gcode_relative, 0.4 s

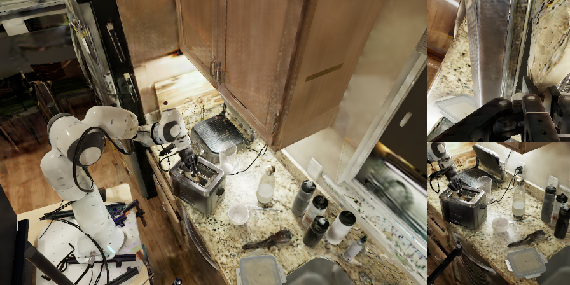R 465 89 213, 13 -49 -86, 78 59 -22, 11. Camera 258 -706 1340, 24 63 -74, 93 -36 0

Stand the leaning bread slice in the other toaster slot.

G91 G1 X0.2 Y0.2 Z0.0 A0.1 B0.0 C-0.2 S11.4
